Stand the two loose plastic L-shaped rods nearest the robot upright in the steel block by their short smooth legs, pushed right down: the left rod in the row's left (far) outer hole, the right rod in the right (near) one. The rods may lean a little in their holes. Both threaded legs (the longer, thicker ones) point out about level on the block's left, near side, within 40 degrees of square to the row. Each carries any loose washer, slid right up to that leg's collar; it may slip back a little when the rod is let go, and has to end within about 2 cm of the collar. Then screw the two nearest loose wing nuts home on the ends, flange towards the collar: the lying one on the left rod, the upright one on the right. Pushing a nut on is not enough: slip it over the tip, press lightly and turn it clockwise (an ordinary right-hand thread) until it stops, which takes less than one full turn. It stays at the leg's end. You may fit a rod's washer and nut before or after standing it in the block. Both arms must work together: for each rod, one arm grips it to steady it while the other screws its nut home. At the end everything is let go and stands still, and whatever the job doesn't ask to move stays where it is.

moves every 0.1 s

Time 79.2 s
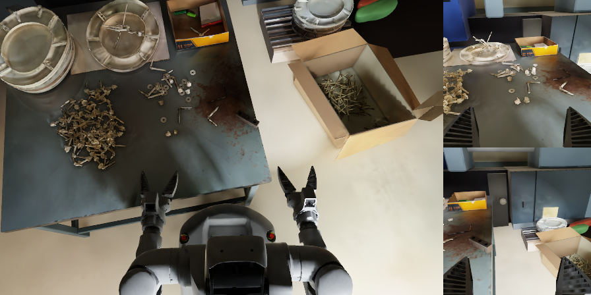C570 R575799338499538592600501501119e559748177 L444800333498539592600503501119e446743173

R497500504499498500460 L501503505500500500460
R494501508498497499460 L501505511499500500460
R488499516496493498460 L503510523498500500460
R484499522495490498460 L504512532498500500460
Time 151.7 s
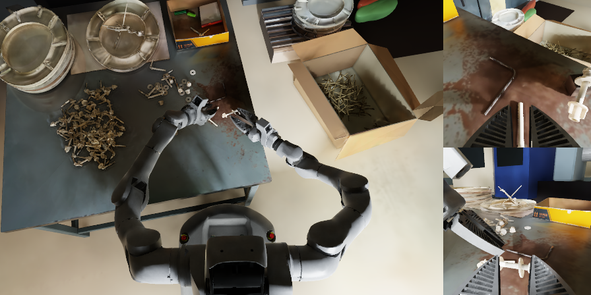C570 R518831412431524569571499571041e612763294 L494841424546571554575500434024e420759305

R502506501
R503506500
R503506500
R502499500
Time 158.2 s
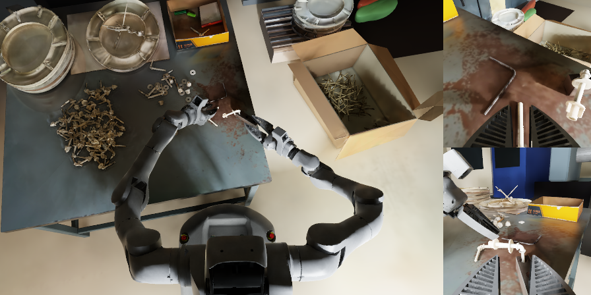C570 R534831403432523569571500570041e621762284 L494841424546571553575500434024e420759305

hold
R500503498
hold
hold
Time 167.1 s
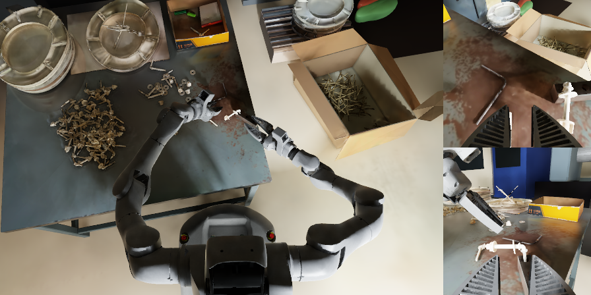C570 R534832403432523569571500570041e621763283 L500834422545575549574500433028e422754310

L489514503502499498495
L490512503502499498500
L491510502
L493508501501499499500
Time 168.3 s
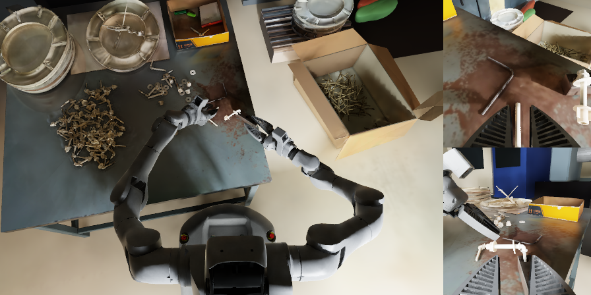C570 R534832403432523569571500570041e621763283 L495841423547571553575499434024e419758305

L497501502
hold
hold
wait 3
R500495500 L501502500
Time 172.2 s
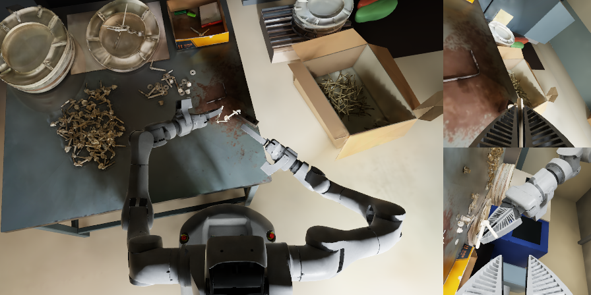C570 R525799381422490562487406468032e630756271 L502817409569550553569433473006e421776286

R496493491516500492500 L513486479488496483495e505510488
R496493491516501491500 L511485480488497484495e501505492
R496494491516501491500e497508492 L504488484487497485495
R496494491516501492500e496509492 L505487484487497485495
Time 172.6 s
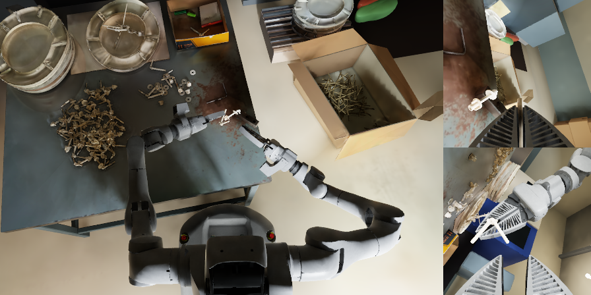C570 R523795377421484559475421444032e629758269 L506810401578540549550414491006e423780282

R497498490516501492500 L510485482487497484495
R497497491516501491500 L510484482487497484495e495503488
R497495493516502491500 L509486482487497484495e487500487
R497496492516502491500 L500492486487496486495
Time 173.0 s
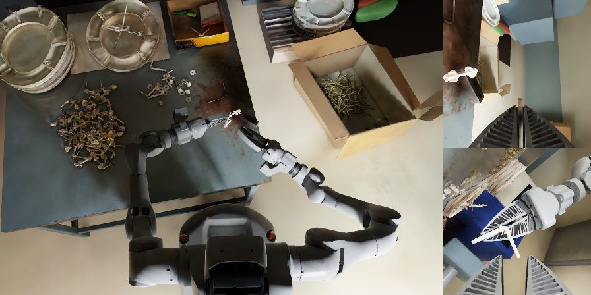C570 R522792374419480556465440428032e628761268 L510802394584529546529405508006e423782278

R497496492516501491500 L503489485487496486495
R497495493516501491500 L505488485488497487495
R497495493516501492500 L505489487489497487495e493502485
R494495497513501493500 L504492491493498491495e491499489
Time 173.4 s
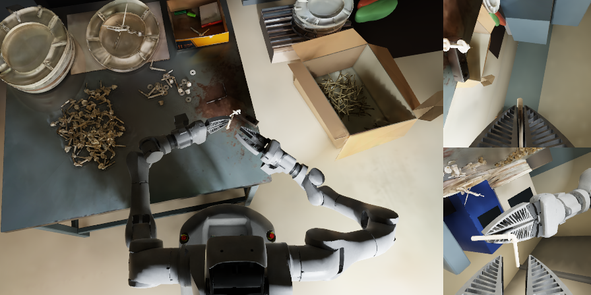C570 R520789371417477551459463417032e627762268 L512797388587520545510403524006e423784272

R490496500510501494500 L499497495495498495495
R493497501506501497500 L500497497498499497495
R494496504 L501500498
R493497505
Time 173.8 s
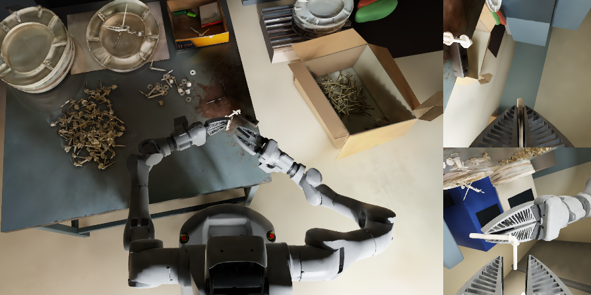C570 R517788371417477551456470415032e626763269 L512797387587519546507404527006e422784270

R493497505501500499500 L501498500e494496502
R493498504 L501498500e493496502
R493498504 L498499501
R492497503
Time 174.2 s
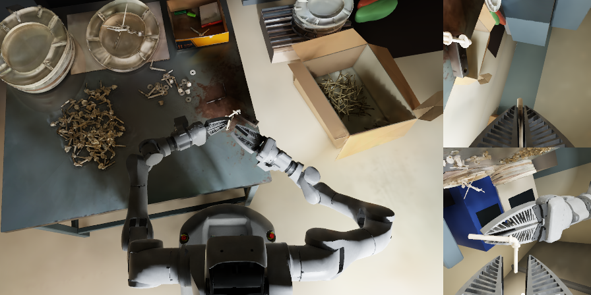C570 R516788373417477551456471415032e625764270 L512797387587519546507404526006e420783270

R493497503e496506501
R494498503e496506501
R495505499
R496505498
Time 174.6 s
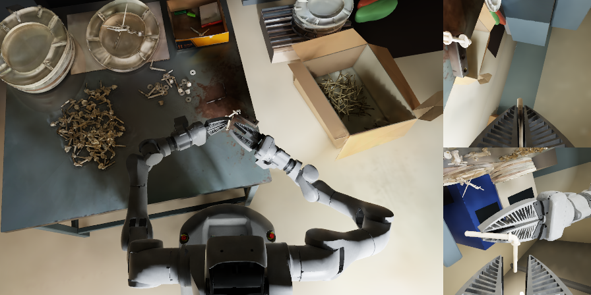C570 R514786374417476551456472415032e624765270 L512797387587519546507404527006e420783270

R498504499
R498504499
R498504498
R498504499
R499503499
R499502499
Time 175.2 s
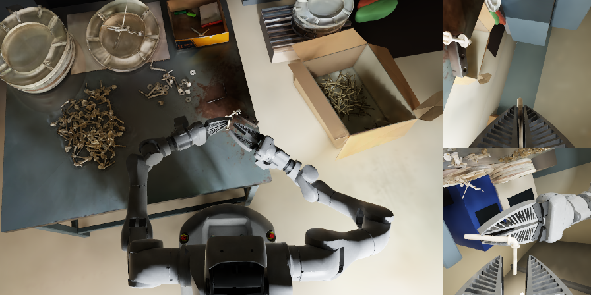C570 R514787374417477551456472415032e624765270 L512796387587519546507404526006e420783270

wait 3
R499500501
R497500502500500501500
R494499505
R493498506500500502500
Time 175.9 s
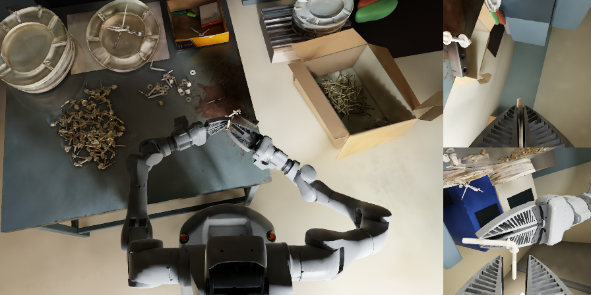C570 R512788374417476550457471415032e623766270 L512796387587519546507404526006e420783270

R494497506
R496496506
R496495506
R496495507
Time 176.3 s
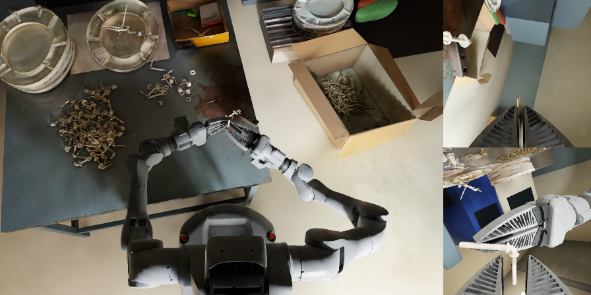C570 R510787375417476551457470415032e622767272 L512796387587519546507404526006e420783270

R496495506
R497495505
R498495504
R499496504501500501467
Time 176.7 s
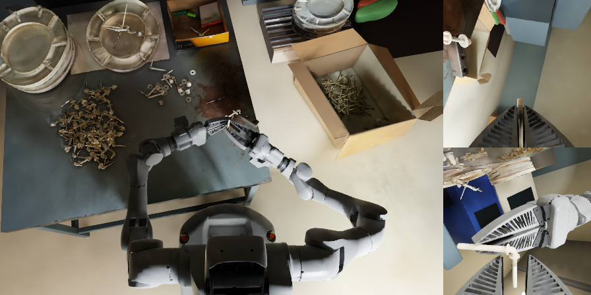C570 R508787376417476550457470415023e621768272 L512796387587519546507404526006e420783270

R499496503501500501467
R500495503501500500485
R500495502501500500495
R500495502501500500495
R500495501500500501495
R500496501
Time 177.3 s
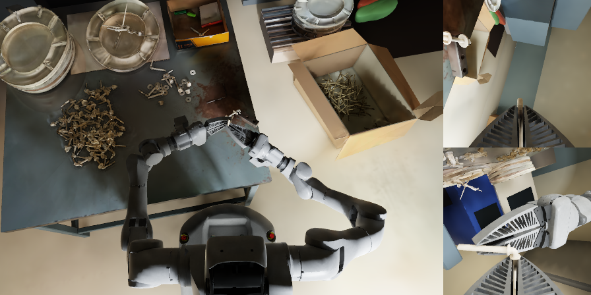C570 R508787377417476551457470415005e621768273 L512796387587518546506404526006e420783270

R500496501
R500497501
R500497501
R500498500
hold
L500502499
L500502499
L500502499
L500502499
L500502499
L500502499
L500502499
L500502499499501500530
L500502499499501500530
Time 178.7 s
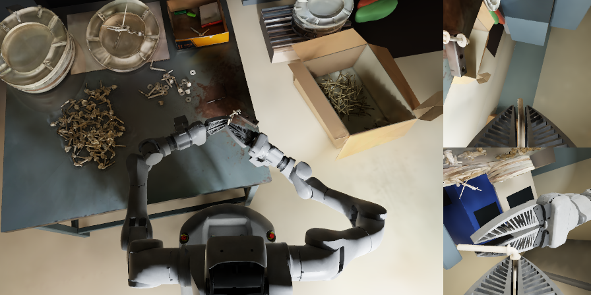C570 R508786377417475550457470415005e621768273 L512796387587518546506404527022e420783270

L500503499500500501522
hold
hold
L499501501
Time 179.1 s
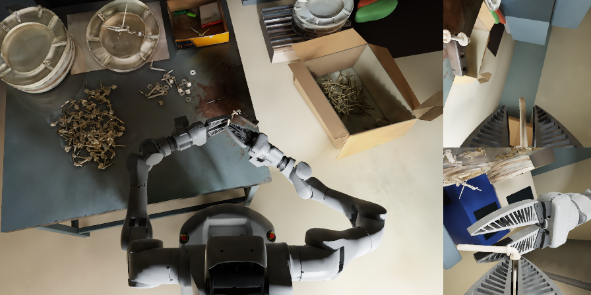C570 R508786377417475550457470415005e621768273 L513796387587519545507404526033e420783271

hold
L495501504
L492502507
L485503513502500503500
L480504517503500506500
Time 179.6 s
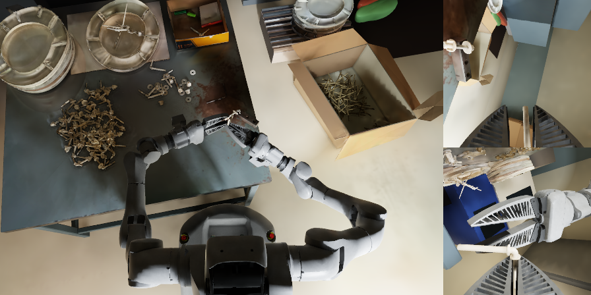C570 R508786377417475550457470415005e621768273 L508798390586521546509404526033e418781273

R501501501499500501495 L476506522505500511500
R501502502497500502495 L474508524506500515500
R499504502492499504495 L474507524507499517500
R497506502487498506495 L475509523508499518500
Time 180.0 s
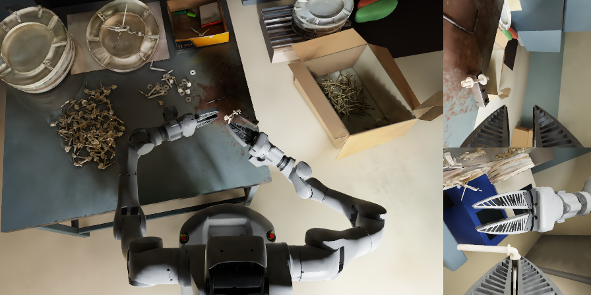C570 R509787378419475552459462417005e621768273 L498803399580535549529406520033e414776279

R496508501484496507495 L476509522508500518500
R496508502483496508495 L477507522508500518500e488482514
R496508503483496509495 L477507522508500518500e488482513
R495507502483496509495 L474507524508499519500
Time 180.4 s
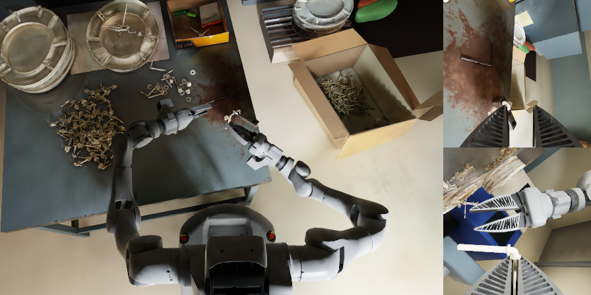C570 R508790380419478555468438428005e622767273 L488809407568549554552415511033e411770284

R495506502483496509495 L475507524508499518500
R496505503483496509495 L476507524508499518500
R496505503483496509495 L478509524507500518500
R496505503483497509495 L480509524506501518500
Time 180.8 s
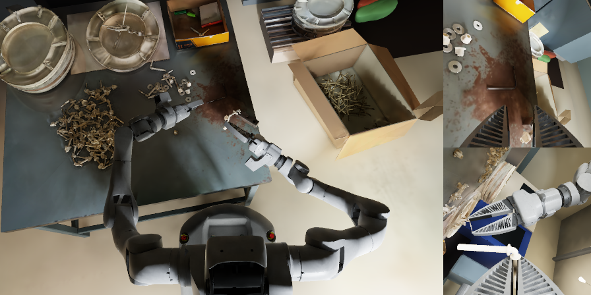C570 R507793382420482557479419445005e622766274 L478814416553561559573431505033e410766288

R496505503483497510495 L482511524504502518540
R496505503483496510495 L484514525503502519540
R496505503483496509495 L486515525503503519540
R496504504484496509495e497503502 L489516524502504518540
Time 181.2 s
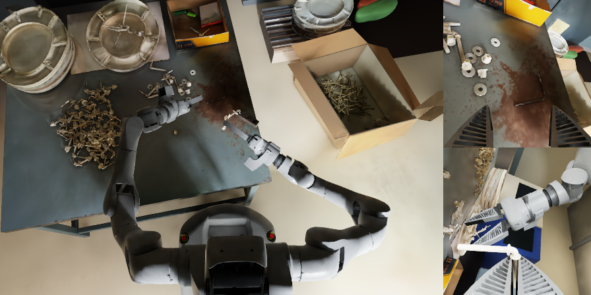C570 R506795384419485557493406466005e622766276 L471823425537571559589453501089e412759298

R496505504483496509495e496504502 L490517524501504518540
R496511501481496509495 L490516525501504519523
R495511500482496509495 L490515525501504519508
R496507503483497509495 L491514525502504518500
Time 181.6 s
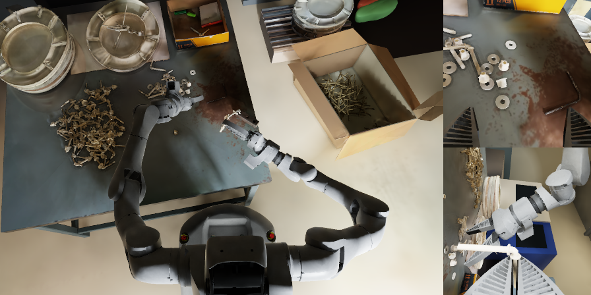C570 R506798386419490557505401490005e620767277 L466833433519579558598480495119e418752309

R497502502490498506495 L496505518502502510500
R497501501492498505495 L498505515501501507500
R497502502490498506495 L495512513501502509500
R497502501489497506495 L497511513501502509500
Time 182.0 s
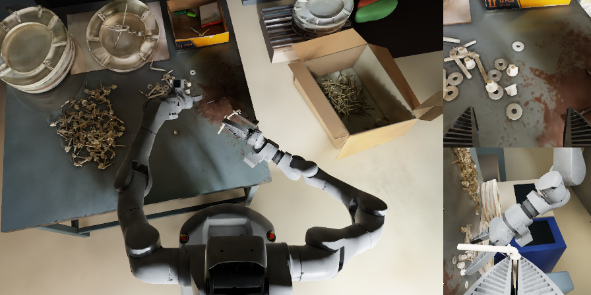C570 R505800387418492557513401505005e619767279 L463838438510581558599493493119e424748315

R497501500494498504495 L499503509501501505500
R497501500494498504495 L501503506501501502500
R497502500492498505495 L499507505500501503500
R497503500493498504495 L499509504
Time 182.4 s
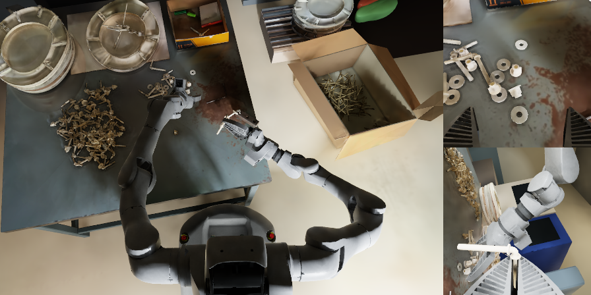C570 R505800388418493556518403514005e618767280 L463841440507581558600498492119e427747317

R497503499494499503495 L501504505501500502500
R497502499495499503495 L500504504
R497501498496498503495 L500504502
R497502499493498504495 L500505501
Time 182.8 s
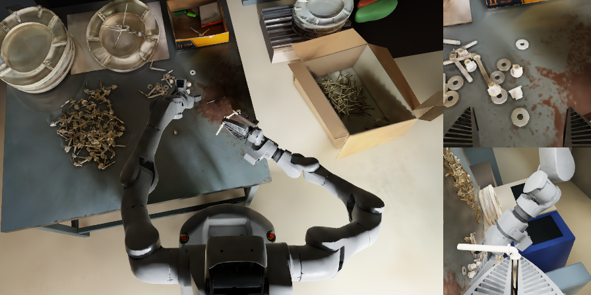C570 R505801389418494556522405521005e618768281 L462843441506581558600499492119e429746318

R497503501490498505495 L501504501
R497504500489497506495 L501505501
R497502499493498504495 L501503501
R497500498497499502495
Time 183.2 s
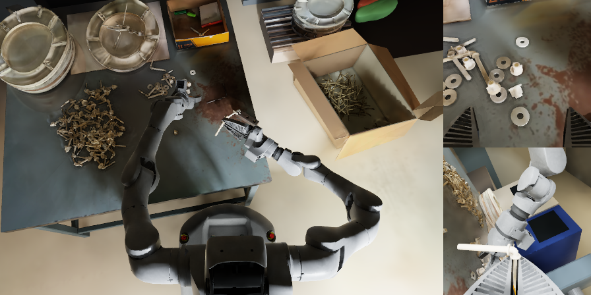C570 R505803390417496556526409532005e617768282 L462845441506581558600499492119e430746318

R498499498
R498499498
R497499497
R497499497
R498499498
R499499499
hold
